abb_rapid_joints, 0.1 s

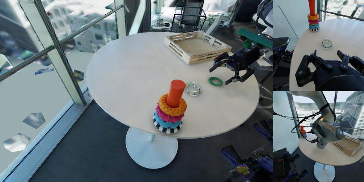R joints -13 24 -8 -126 63 112 32, 510 6 67, 12 81 -58, 99 -14 0, 88. Camera 291 530 438, 61 -34 -71, -49 -87 0
MoveAbsJ [-12.5,23.8,-8.1,-125.9,63.4,112.1,32.4], vmax, fine, tool0;
g_MoveTo 87.6;

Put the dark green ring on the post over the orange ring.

MoveAbsJ [-15.7,29.1,-9.9,-120.1,61.2,108.5,31.5], vmax, fine, tool0;
g_MoveTo 87.8;
